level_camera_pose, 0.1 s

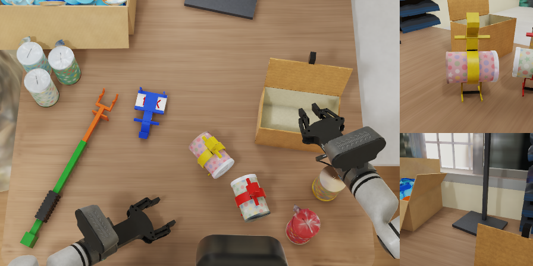R 222 1086 431, -34 44 83, 93 0 38, 23. L -86 1273 263, 74 45 50, 57 -2 -82, 56. Camera 1324, 0 94 34, 100 0 0
R555772358466544583593500538023 L479818316574545550557498418056

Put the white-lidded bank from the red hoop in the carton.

R556771358466544583593500538022 L486818316577543547553498415056
